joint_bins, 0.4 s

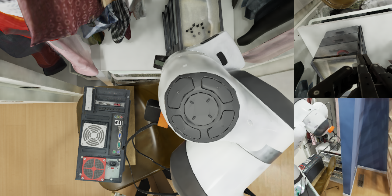R joints -58 46 93 -132 -77 120 67, 511 234 206, 35 -6 -94, -18 98 -12, 5. Camera 372 317 731, 5 -7 -100, 37 -93 8

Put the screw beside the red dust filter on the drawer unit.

140 132 111 145 120 131 121 0
